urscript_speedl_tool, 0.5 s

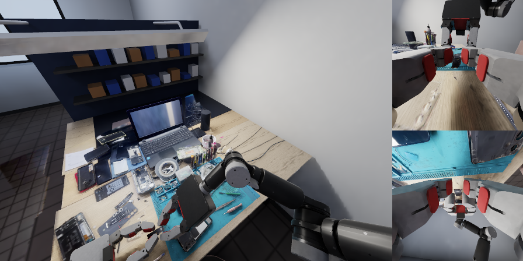R -136 654 171, -62 74 -27, 38 -1 -92, 31. L -160 628 159, 87 4 49, 49 3 -87, 22. Base. Camera 691, 0 62 78, 100 0 0

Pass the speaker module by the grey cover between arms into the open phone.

speedl(in_tool([-0.003, 0.002, 0.003, -0.01, 0.00, 0.00]), a=5) # right
rq_move(195) # right
speedl(in_tool([0.004, 0.003, 0.002, -0.01, 0.01, -0.01]), a=5) # left
rq_move(203) # left
set_base([0.000, 0.000, 0.000])
